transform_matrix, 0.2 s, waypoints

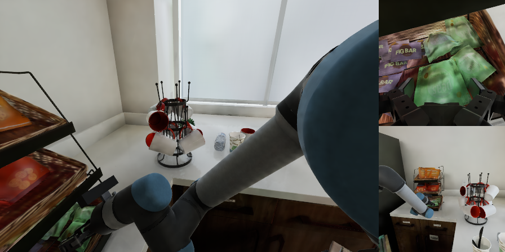R 692 314 54, 67 41 -62, 40 -90 -16, 85. Camera 277 341 475, 62 -70 -36, -74 -67 1
matrix: 0.628 0.402 0.666 0.692 0.143 -0.901 0.409 0.314 0.765 -0.161 -0.624 0.054; gripper: 0.085

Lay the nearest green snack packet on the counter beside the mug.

matrix: 0.635 0.389 0.667 0.691 0.132 -0.906 0.403 0.313 0.761 -0.168 -0.627 0.054; gripper: 0.074
